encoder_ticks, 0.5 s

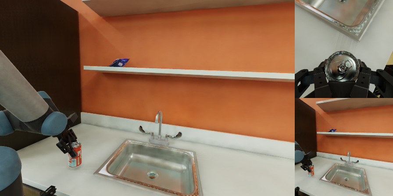R joints -174 -99 155 -159 -115 60, 296 62 98, 25 -39 -89, -84 -55 1, 54. Camera -131 -408 459, 95 28 -17, 29 -95 5
65,919,3812,238,744,2725,54

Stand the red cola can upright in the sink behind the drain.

25,953,3770,228,753,2688,14
